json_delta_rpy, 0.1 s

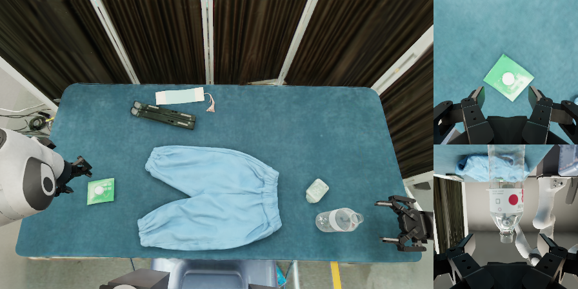R 346 -461 186, -3 100 -2, -100 -3 1, 84. L 354 441 138, -1 3 -100, 81 -59 -2, 60. Camera 250 -14 868, 36 5 -93, 13 -99 0

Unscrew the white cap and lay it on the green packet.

{"right": {"position": {"x": -0.3, "y": 0.2, "z": -0.4}}}
